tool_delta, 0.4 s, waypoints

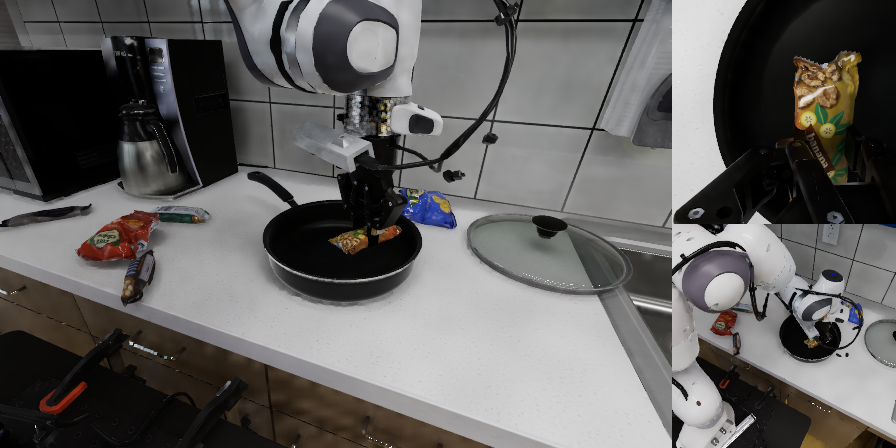R 53 266 462, -1 100 0, -58 -1 81, 31. Camera 347, 1 47 88, 100 -2 0

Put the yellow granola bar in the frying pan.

R507493555501499503470
